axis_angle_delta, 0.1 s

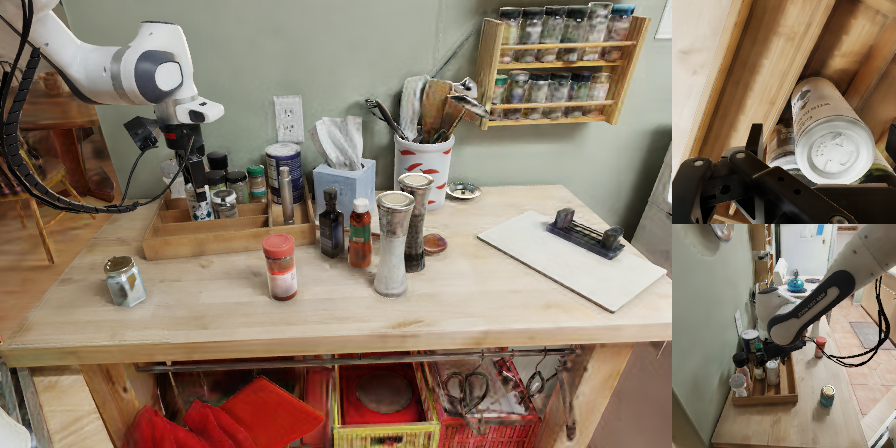R 469 276 101, -1 -1 -100, 16 99 -1, 88. Camera 165 -562 510, 56 66 -51, 75 -66 -3

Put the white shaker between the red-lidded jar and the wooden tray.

position: 0.2 0.2 -0.8; rotation: 0.63 -0.69 -0.34 0.9; gripper: 8.4
